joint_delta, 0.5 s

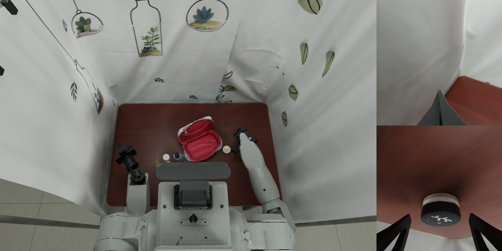R joints 1 -26 13 103 90 29 81, 511 -329 36, 30 -28 -91, 69 72 0, 77. L joints -30 1 4 -126 3 11 -32, 430 360 217, 83 56 -7, 56 -83 -4, 0. Camera 5 10 1346, 41 0 -91, -2 -100 -1

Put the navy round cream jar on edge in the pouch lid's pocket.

R500500506475514493474463
